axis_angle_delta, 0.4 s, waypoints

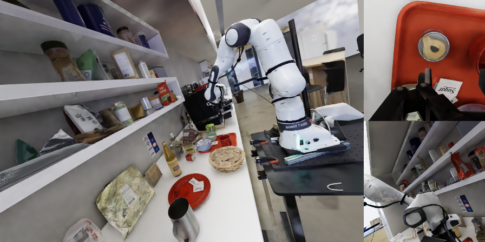R 378 -332 189, 2 0 -100, -9 100 -1, 57. Camera 237 763 547, 41 -89 -20, -88 -32 -36

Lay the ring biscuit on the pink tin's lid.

position: -0.7 0.8 0.3; rotation: 0.36 0.68 -0.64 0.9; gripper: 5.8
